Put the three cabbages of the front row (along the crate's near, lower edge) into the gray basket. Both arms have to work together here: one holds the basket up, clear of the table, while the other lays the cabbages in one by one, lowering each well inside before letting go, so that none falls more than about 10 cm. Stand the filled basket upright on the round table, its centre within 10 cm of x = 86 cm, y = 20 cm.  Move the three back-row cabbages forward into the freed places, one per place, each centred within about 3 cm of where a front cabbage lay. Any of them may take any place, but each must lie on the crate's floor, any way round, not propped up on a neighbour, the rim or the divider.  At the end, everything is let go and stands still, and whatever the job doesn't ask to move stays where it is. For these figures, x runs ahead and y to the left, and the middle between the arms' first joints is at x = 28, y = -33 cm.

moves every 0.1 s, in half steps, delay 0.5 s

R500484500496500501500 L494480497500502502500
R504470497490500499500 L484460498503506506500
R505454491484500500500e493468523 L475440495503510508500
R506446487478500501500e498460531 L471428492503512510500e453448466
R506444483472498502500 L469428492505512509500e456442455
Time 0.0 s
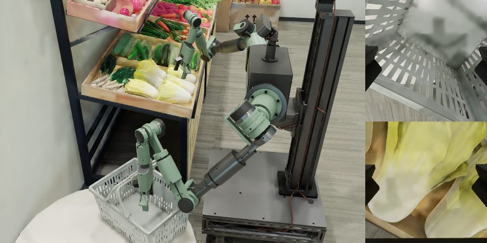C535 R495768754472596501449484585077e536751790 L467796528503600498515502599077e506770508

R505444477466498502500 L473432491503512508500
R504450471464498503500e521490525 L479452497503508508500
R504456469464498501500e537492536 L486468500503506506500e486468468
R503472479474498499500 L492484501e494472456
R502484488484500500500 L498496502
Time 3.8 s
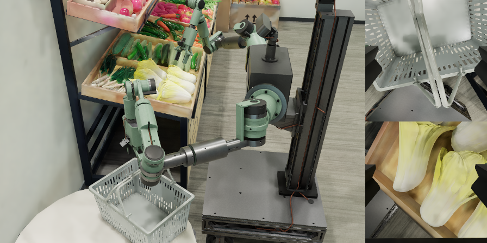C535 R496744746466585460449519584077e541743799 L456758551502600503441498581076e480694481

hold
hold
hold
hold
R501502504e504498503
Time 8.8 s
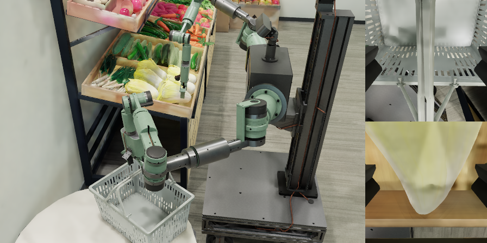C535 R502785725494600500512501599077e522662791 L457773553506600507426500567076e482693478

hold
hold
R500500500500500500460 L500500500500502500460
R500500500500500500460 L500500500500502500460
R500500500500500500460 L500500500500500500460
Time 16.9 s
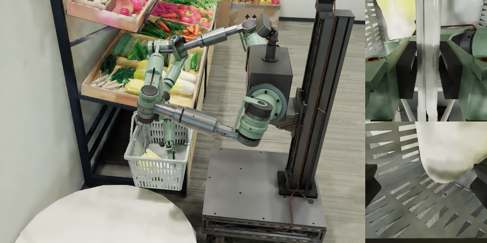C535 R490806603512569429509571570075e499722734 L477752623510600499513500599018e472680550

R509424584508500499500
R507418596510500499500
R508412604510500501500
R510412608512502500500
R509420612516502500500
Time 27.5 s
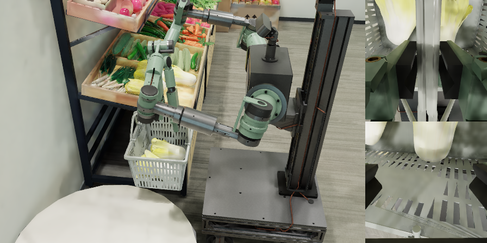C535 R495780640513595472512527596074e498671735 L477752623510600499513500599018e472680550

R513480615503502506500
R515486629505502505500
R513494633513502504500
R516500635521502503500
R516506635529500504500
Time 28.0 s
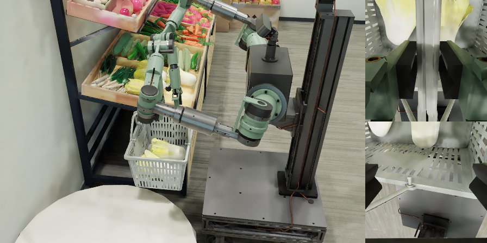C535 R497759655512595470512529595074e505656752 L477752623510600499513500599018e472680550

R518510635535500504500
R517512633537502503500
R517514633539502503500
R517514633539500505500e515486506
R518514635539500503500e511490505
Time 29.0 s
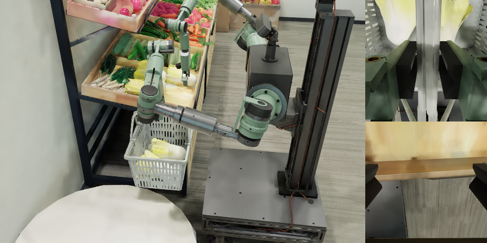C535 R507761726504598518513482597074e523643776 L477752623510600499513500599018e472680550

R509532565508500501500
R505526542
R503518526
R502508512
hold
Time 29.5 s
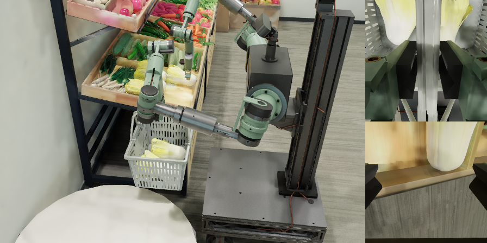C535 R511766759501588547514453587074e523642776 L477752623510600499513500599018e472680550

hold
hold
R502518512500504500500
R503534524500510500500
R504550534502510500500
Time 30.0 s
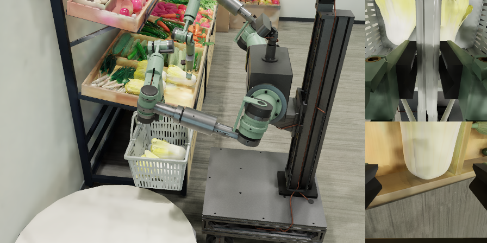C535 R512771768502587550515450586074e524645780 L477752623510600499513500599018e472680550

R505560542502510500500
R507554535500506498500
R505544526
R504530518
R504522514
R501512506
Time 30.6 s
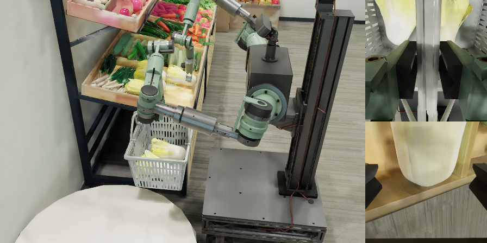C535 R513779773504586550519450585074e522650782 L477752623510600499513500599018e472680550

hold
hold
hold
R500500500500500500460
R500500500500500500460
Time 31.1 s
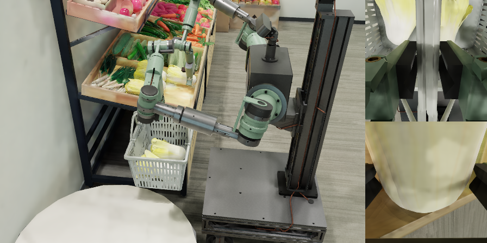C535 R514788778506587550520450584074e520655784 L477752623510600499513500599018e472680550

R500498502500502502460
R498498500500500502460
R500500500500500500460
R504480499
R508460499
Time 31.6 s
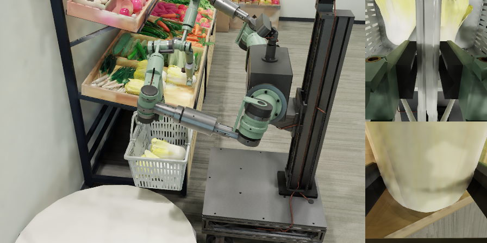C535 R514789778506587549520451585067e520656784 L477752623510600499513500599018e472680550

R509438491498500500490
R510426481496500501490
R500440456488500502490
R493456434480498503490
R488466411474498503490
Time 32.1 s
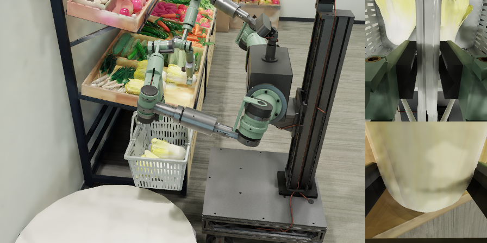C535 R514786778505587549520451585067e522654785 L477752623510600499513500599018e472680550

R484474393470498502490
R483476385470496500490
R482474381468496500490
R483474383468496502490
R483474383468498502490
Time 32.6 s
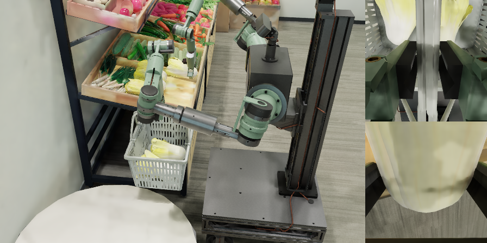C535 R515771767505592540520460589067e531645789 L477752623510600499513500599018e472680550

R482474379466496500490
R482474381466496500490
R483474383470496500490
R483474385474496501490
R481474384478498501490
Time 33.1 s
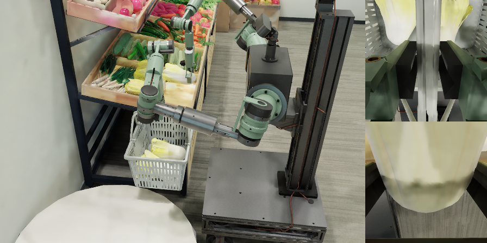C535 R511764736503599512516488598067e532645790 L477752623510600499513500599018e472680550

R477474384480498499490
R477478384482498498490
R477482386484498498490
R479496384482496498490
R483508387480498501490
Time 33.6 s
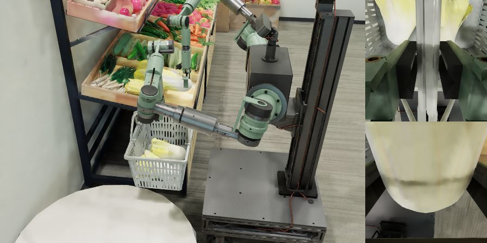C535 R506757704502599483512516598067e528647786 L477752623510600499513500599018e472680550

R488524395480498501490
R489534399478498501490
R488544407480500501490
R491548412482500500490
R491554418486500502490
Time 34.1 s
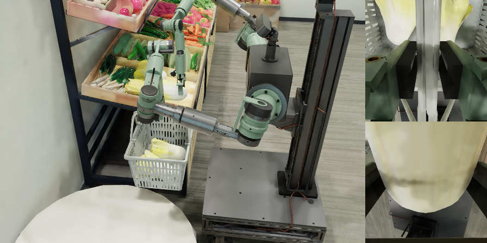C535 R500753673504594466511533594067e516651773 L477752623510600499513500599018e472680550

R492558426488500504490
R495560432490500503490
R496560436492502503490
R494558442493500505490
R497556448495500505490
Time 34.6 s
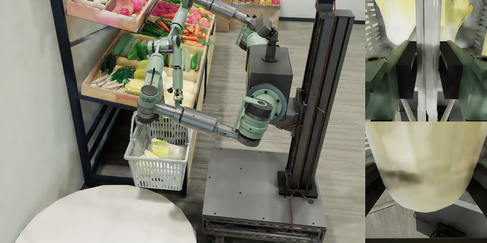C535 R496763647503586449511551586067e505663761 L477752623510600499513500599018e472680550

R496552454494502503490
R499548458
R497544462496500503490
R495544464497502504490
R498534472
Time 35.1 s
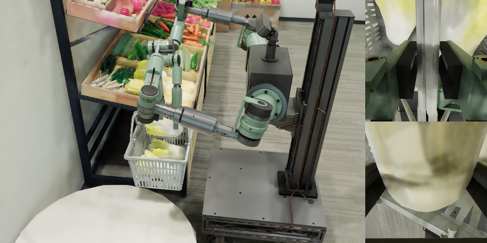C535 R494778630499581442510558581067e498674748 L477752623510600499513500599018e472680550

R499522480
R501510490
R502504498
hold
hold
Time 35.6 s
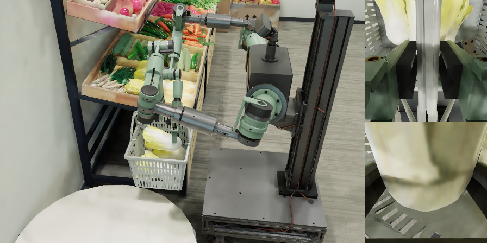C535 R493790619496579439510561578067e496681737 L477752623510600499513500599018e472680550

hold
R500498500498500500514
R500500500498500500509
R500500500500500500508
R500500500500500500505
hold
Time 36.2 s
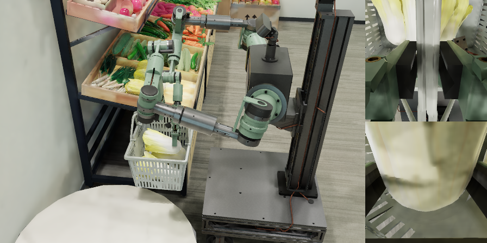C535 R493792617496579439510561578067e495683734 L477752623510600498513500599018e472680550

hold
hold
R502484514
R504466528502498498500
R506444546505498495500
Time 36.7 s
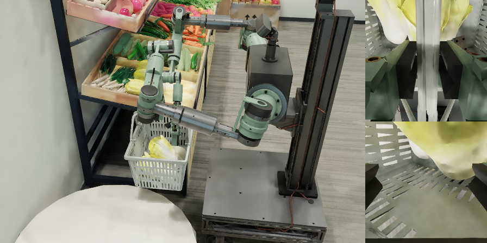C535 R493792617496578438509562578073e495683734 L477752623510600498513500599018e472680550

R506430562505498495500
R506420576507498495500
R508416590511500494500
R509416600513498494500
R510418610516498496500
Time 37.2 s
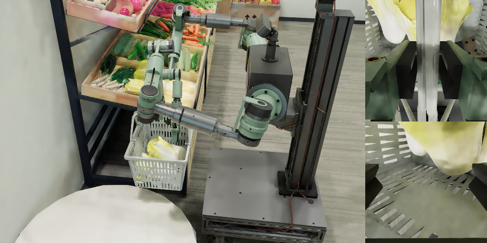C535 R493788622497579439509561579073e496680740 L477752623510600499513500599018e472680550

R514438623520502495500 L492500485
R515454629524502497500 L486502468500498500490
R503468633527502503500 L473504445500494500490
R491476634527504507500 L464506428500494500490
R466488627526508513500 L454508409500492500490
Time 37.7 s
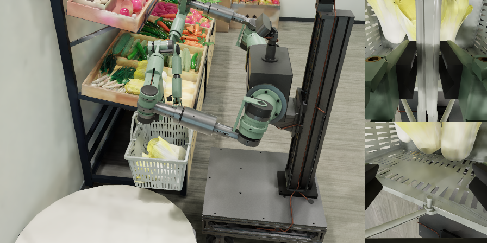C535 R496767645503585448510551585073e504666759 L477752623510600499513500599018e472680549

R442496627527510519500 L446510394500492500490
R427502619527512523500 L443508390500490500490
R418506612527514525500 L443508388500490500490
R417510602521510521500 L443510386500490500490
R421512591516506516500 L445510388500490500490
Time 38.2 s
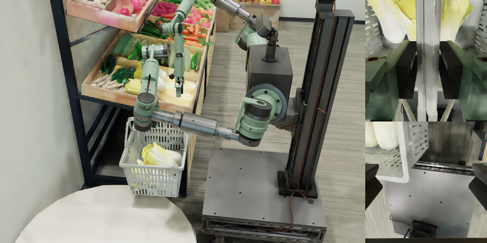C535 R496757680500595469512531594073e517651775 L470753610510600499509500600018e470682537

R435512571509506509500 L445508388500490500490
R446512553504504503500 L445508390500490500490
R463510537 L445510390500490500490
R475506523 L445510388500490500490
R489504509 L445508390500490500490
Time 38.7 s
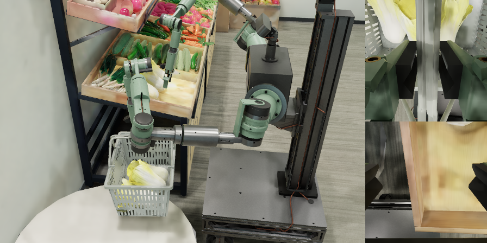C535 R477758709479597492517511598073e524645780 L456755581510600500501500600018e470685511

L445508388500490498490
L450516396498492498490
L453524401498492500490
L459534417500494500490
L467544432
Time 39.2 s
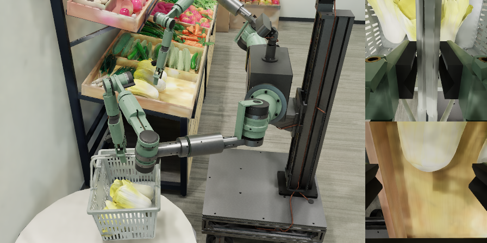C535 R465761720475597496519509598073e524648783 L441757551510600501493500600018e476688491

L477544449
L485540466500496500490
L489530477
L494520485
L497510492
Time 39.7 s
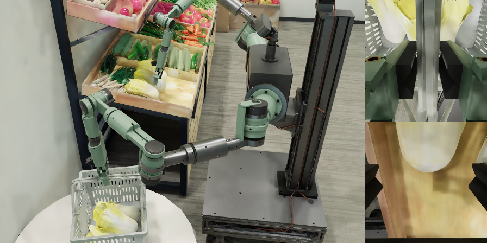C535 R465761721476597496519509598073e524648783 L428763525510599501488501599018e481690481

hold
hold
hold
R492518501500504500500 L500508500
R486536502500508500500 L500516500
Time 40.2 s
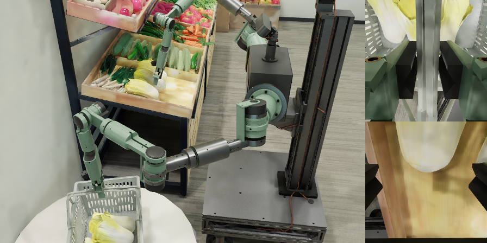C535 R465761721476597496519509598073e524648783 L425771519510599501486500599018e482694479

R484556502500508500500 L500520500
R482568500500508500500 L500522500
R486560500 L500520500
R490548499 L502518500
R492534499 L502510500
R494526501
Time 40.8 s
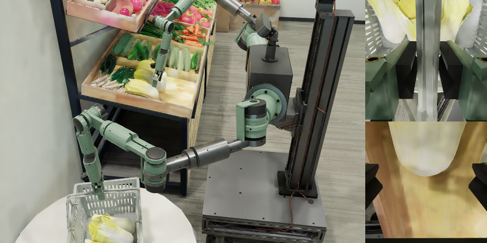C535 R463766721476597497523509597073e522650782 L425774518510599502486500599018e482694479

R496512501
hold
hold
hold
R500500500500500500460 L500500500500500500536
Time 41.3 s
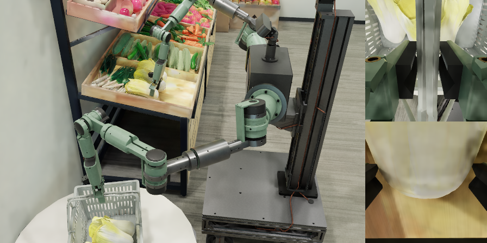C535 R460779721476597498526509596074e516656779 L425777518510600502486500599018e482696478

R500500500500500500460 L500500500500502500536
R500500498500500500460 L500500500500502500532
R502502500500500500460 L500498500500500500513
R500500500500500500460
R500500500
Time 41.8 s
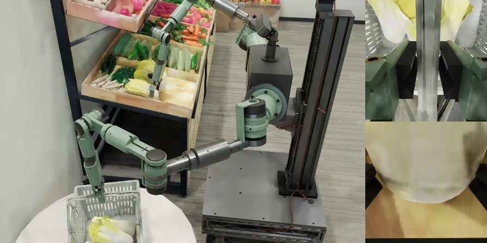C535 R460780721476597497526509596071e515657778 L425777518510600502486500599019e482696478

hold
hold
R512490498500490500490 L500480500
R522482495500478500490 L500460500
R547478492500474498490 L508434499
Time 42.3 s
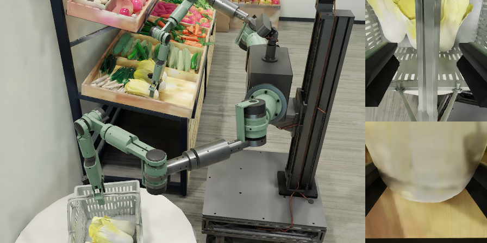C535 R460780721476597498526509596067e516657779 L425777518510600502486500599052e482695478

R569476489499474496490 L516418496
R589490486501486492490 L537420489
R599504487503498490490 L556428485
R603508486503498490490 L558444482
R599508487503498490490 L552458483
R586514493501498492490 L537472489
R573520501501498496490 L523480491
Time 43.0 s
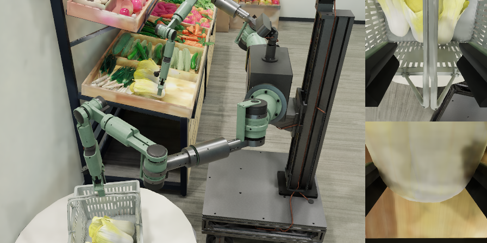C535 R471776719479597494508508599067e520654783 L428763517510599501487500599052e483690477

R556528509 L512490496
R540534513
R521532509
R506528503
R502516502500500500460
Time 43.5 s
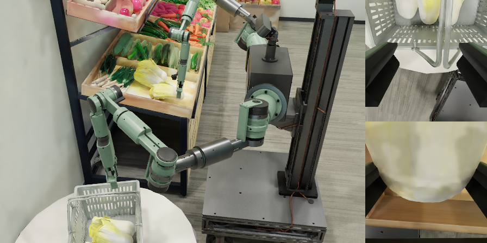C535 R497779717488599496508505600067e521651782 L441751514510599501487500599052e490686468

R502504500500500500460
R500500500500500500460
R500500500500500498460
R500500500500500500514
R500500500500500500512
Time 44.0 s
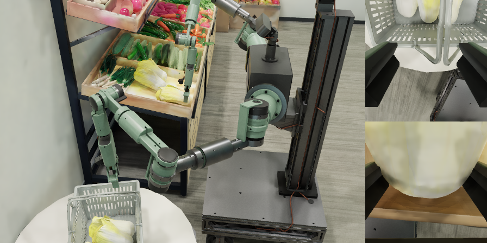C535 R505786718488599495506506600065e520652782 L442750514510599501487500599052e490686467

R500500500500500500511
R500500500500500500506
hold
hold
hold
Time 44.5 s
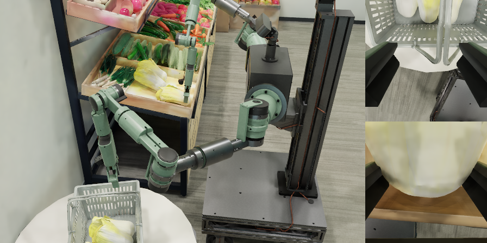C535 R505786718488599495506506600067e520653781 L442750514510599501487500599052e490686467

R500482500
R498462500
R496434501
R496416501
R485412506500508502500
R475414511502516502500
R458430522506526503500e528462494
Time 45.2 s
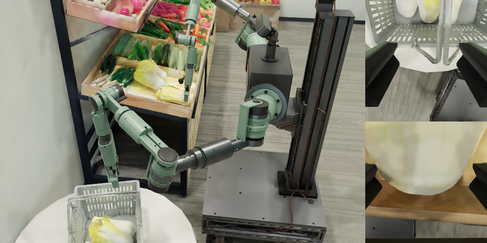C535 R505784719489599496506505600074e521651782 L442750514510599501487500599052e490686467

R448450531509536505500
R434466539511542505500
R429480546511544505500
R424498554508536503500
R425510560506526503500
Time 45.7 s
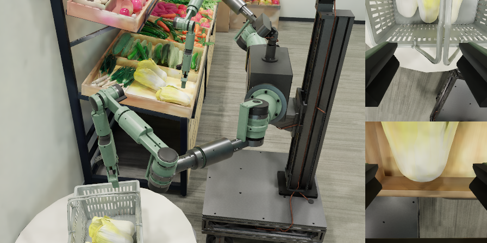C535 R501763721488599498515503599074e531643786 L442750514510599501487500599052e490686467

R438518552504516501500
R455524542
R472520530
R483512520
R491506507
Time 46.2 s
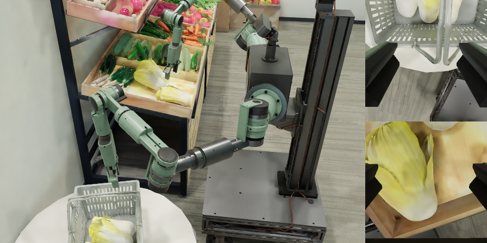C535 R482757733485598512549497587074e530639782 L442750514510599501487500599052e490686467

hold
hold
hold
R493518507500502502500
R488538514503502504500
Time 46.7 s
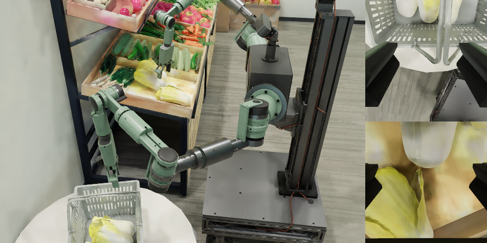C535 R473761742486598514553495585074e527643783 L442750514510599501487500599052e490686467

R486560518
R484572520503500504500
R488564516
R491550509
R495536505
R497528504
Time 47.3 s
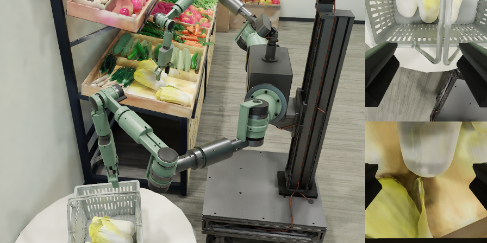C535 R471767743484598515554496584074e526646783 L442750514510599501487500599052e490686467

R498514502
hold
hold
hold
R500500500500500500460
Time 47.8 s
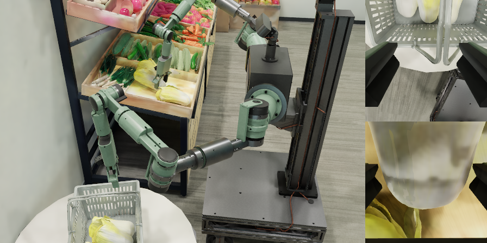C535 R468781746483597516554496584074e520652782 L442750514510599501487500599052e490686467

R500500500500500500460
R500500500500500500460
R500500500500500500460
R500500500500500500460
R500500500500500500460
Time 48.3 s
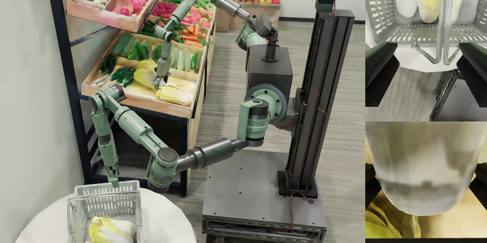C535 R468782747483597516554496584070e520653782 L442750514510599501487500599052e490686467

R500480498
R500460498
R504442497
R508434497
R530448498499496496490
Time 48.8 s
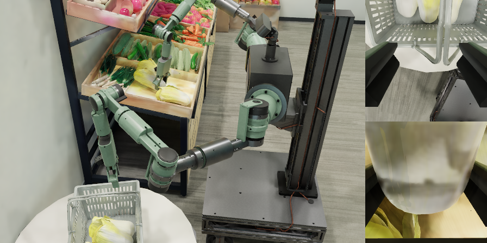C535 R468782747483597516554496584060e520652782 L442750514510599501487500599052e490686467

R553464501499492494490
R575486502497488494490
R587504503497484492490
R596508506499484490490
R600510505499484490490
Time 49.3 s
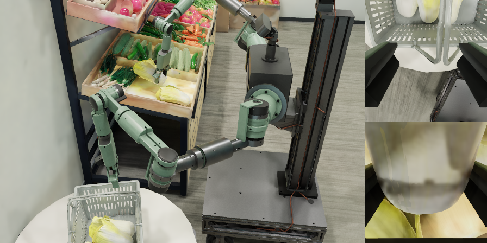C535 R469770747483597516554495584060e525647784 L442750514510599501487500599052e490686467

R585516503499484492490
R569520501499488494490
R552542497497492496490
R536560497
R522562497
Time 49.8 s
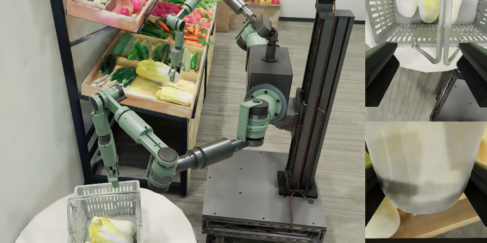C535 R491768747489599512542493591060e534644792 L442750514510599501487500599052e490686467

R514560496
R508546497
R504530499
R502514502
R502504502
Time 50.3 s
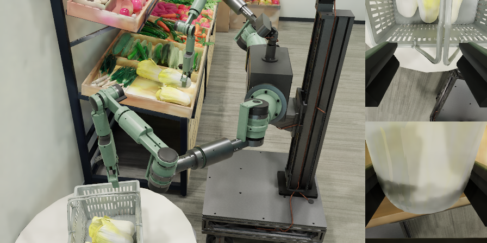C535 R506778747491599510534493594060e536647795 L442750514510599501487500599052e490686467

hold
hold
R500500500502500498516
R500500500502500498516
R500500500500500500515
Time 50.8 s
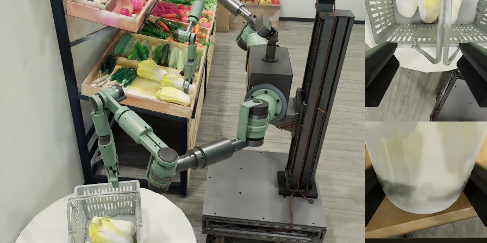C535 R508787746492599510534493594060e530650792 L442750514510599501487500599052e490686467

R500500500500500500507
hold
hold
hold
R498480500
